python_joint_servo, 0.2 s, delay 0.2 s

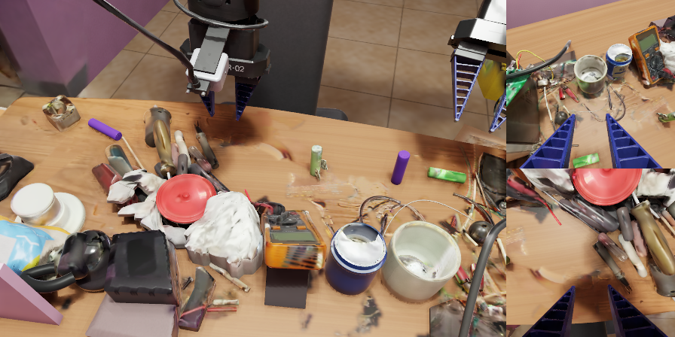R joints -14 -16 42 -119 -7 106 -34, 234 -92 87, 19 -3 -98, -11 -99 1, 39. L joints 24 59 -20 -135 0 30 48, 304 229 170, 74 -29 -61, -36 -93 0, 38. Camera 674 4 501, -63 -8 -78, -11 99 -1
right.servo_j([-0.237, -0.280, 0.731, -2.084, -0.121, 1.845, -0.600])
right.gripper.move(0.039)
left.servo_j([0.425, 1.033, -0.354, -2.351, -0.008, 0.522, 0.835])
left.gripper.move(0.038)

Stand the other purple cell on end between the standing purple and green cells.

right.servo_j([-0.214, -0.330, 0.580, -2.092, -0.253, 1.888, -0.407])
left.gripper.move(0.039)
